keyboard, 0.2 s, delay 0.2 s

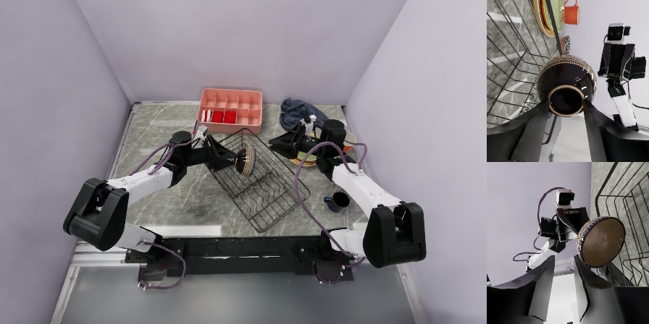R 113 594 431, -88 16 44, 16 99 -5, 29. L -30 666 415, 88 26 40, 26 -96 6, 51. Camera 857, 2 86 51, 100 -2 0

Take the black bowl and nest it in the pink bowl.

R> a3 r4 s2 j1 L> r1 k1 q1 l3 x41
